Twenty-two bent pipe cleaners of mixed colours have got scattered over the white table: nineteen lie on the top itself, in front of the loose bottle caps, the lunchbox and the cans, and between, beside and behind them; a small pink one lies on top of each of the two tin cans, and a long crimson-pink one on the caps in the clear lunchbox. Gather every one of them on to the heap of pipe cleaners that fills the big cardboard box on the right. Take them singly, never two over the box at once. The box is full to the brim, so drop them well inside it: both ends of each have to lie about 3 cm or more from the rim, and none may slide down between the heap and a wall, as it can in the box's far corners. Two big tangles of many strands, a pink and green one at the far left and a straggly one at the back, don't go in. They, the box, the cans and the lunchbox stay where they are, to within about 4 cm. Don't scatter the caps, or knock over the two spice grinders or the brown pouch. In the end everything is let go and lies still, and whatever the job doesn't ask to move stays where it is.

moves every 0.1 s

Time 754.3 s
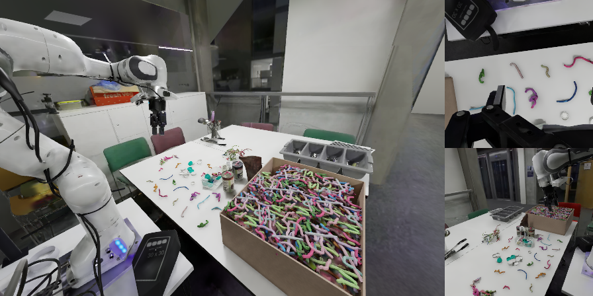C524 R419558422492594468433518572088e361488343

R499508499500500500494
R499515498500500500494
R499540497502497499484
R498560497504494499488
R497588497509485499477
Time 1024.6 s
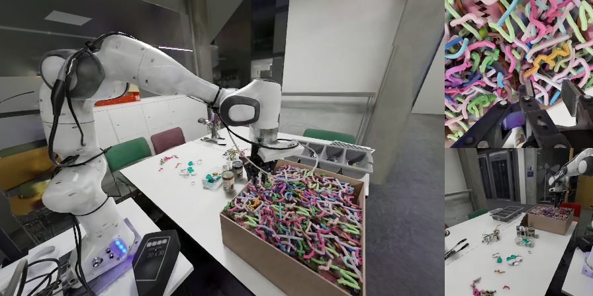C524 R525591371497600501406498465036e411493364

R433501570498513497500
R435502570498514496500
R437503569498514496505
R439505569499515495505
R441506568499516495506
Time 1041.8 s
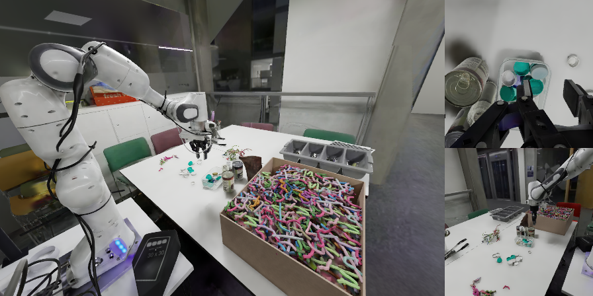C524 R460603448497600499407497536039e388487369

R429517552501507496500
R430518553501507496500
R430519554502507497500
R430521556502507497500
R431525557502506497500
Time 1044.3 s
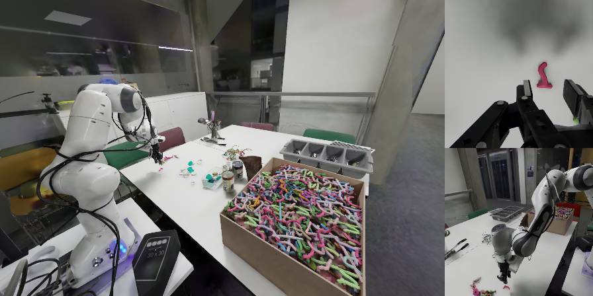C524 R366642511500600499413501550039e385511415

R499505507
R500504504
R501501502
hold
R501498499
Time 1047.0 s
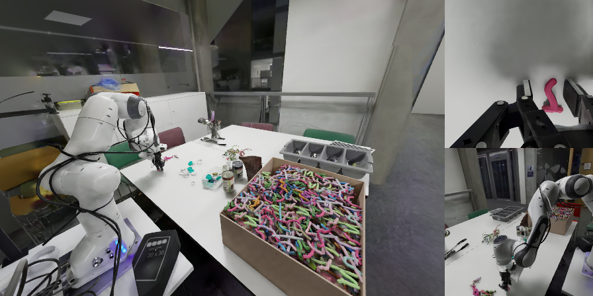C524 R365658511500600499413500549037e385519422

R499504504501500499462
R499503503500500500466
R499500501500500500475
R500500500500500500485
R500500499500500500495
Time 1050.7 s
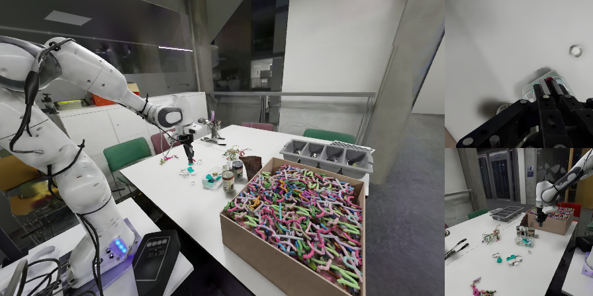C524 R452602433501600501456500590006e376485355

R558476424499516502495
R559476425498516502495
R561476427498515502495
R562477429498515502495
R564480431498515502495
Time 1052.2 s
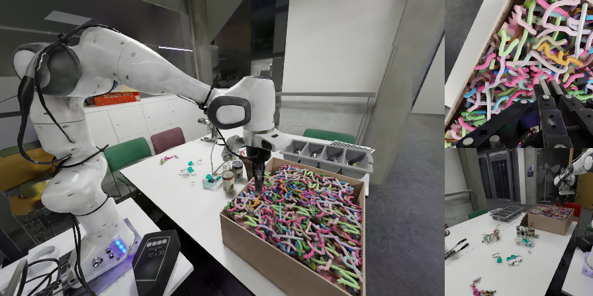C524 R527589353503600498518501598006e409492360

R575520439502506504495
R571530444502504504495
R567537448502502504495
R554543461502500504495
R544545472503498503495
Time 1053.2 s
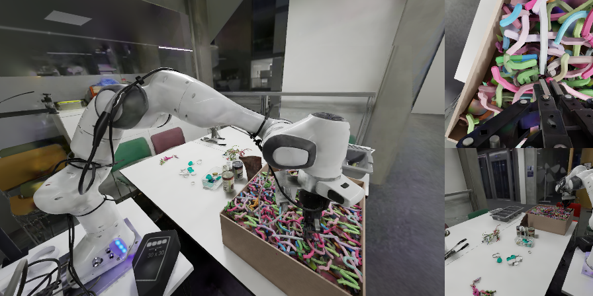C524 R555609328500600495526505596006e441515359

R503498505506498501518
R501499504506498501516
R500501504506498501507
R500501502505498501500
R500501501503498501500
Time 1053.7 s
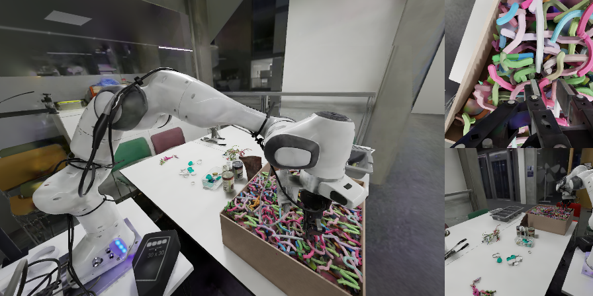C524 R555609328500600499525501597024e442516358

hold
R501501502
R501501502
hold
hold
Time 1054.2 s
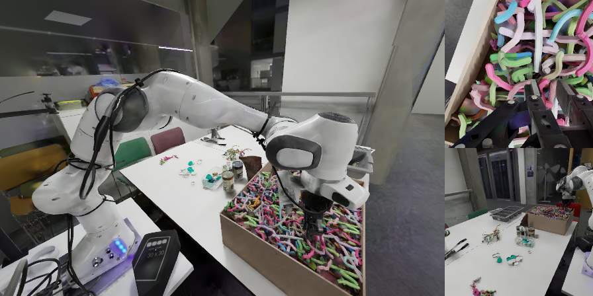C524 R556609329500600500523500597024e442516357

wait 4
R498492500
R497486501
R489471507500501500509
R480458512500501500509
R462447524499501500514
R445442534499501500508
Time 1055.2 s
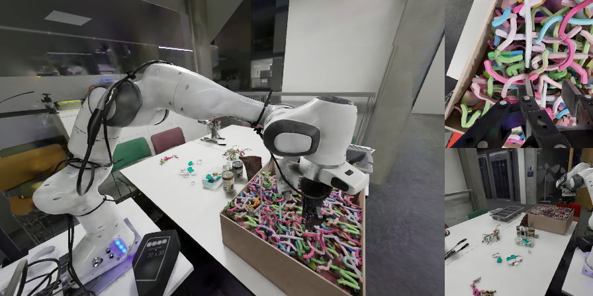C524 R554598332501600501523499597038e437511358

R428445543498501501514
R416451549499502501509
R409459552499502501513
R405465552500502501507
R404471552500501501508
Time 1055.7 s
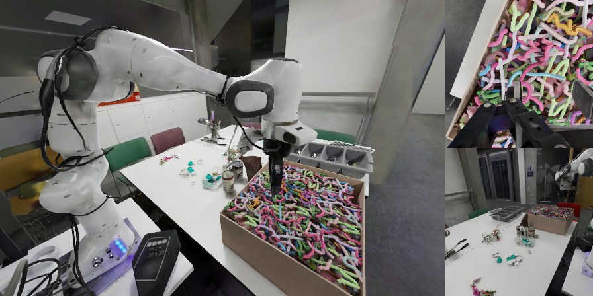C524 R531580350500600500523500597057e413494360

R403474551
R404476552
R405478552
R410480549
R415483545
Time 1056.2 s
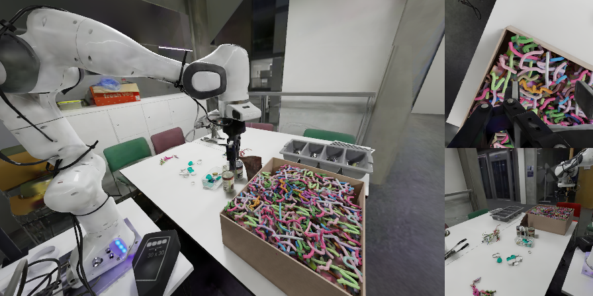C524 R502569369498600501523500597060e386486354

R427487536
R437491529
R452496518
R463500512498501498500
R475503504498501498500
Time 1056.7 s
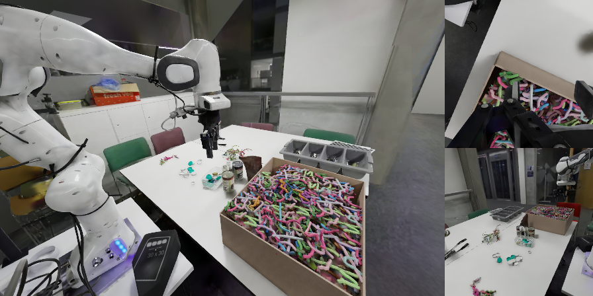C524 R485564380498600502523499597060e371486348

R483505500
R488505498
R491505498
R492505498497501499500
R493504499
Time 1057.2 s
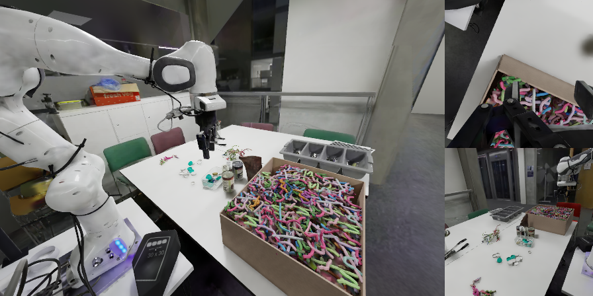C524 R483565379498600500524500597060e368486347

R495502501
R498501501
hold
R503500500
R504501500
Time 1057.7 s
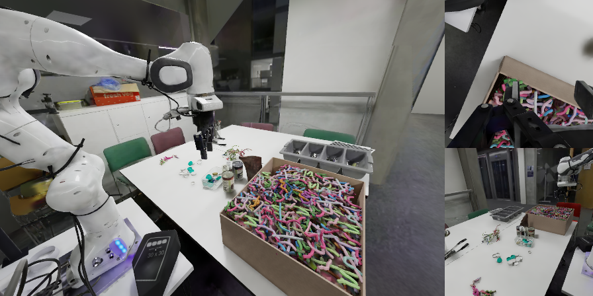C524 R481565380499600499524501597060e366486346

R503501500
R502501500
R502501500
hold
hold
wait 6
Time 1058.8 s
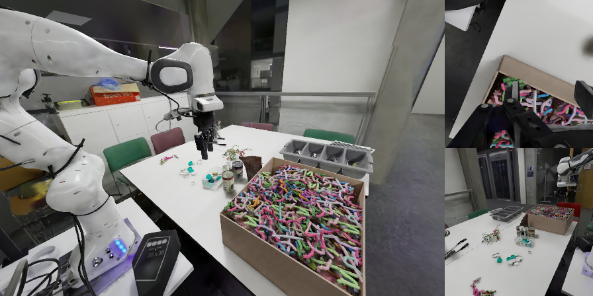C524 R481565380500600499524501597060e367486346

hold
hold
hold
hold
hold
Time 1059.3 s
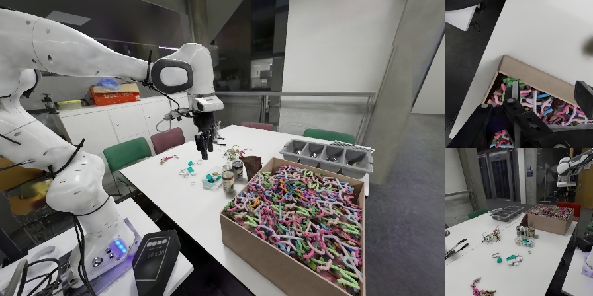C524 R481565380500600499524501597060e367486346

done
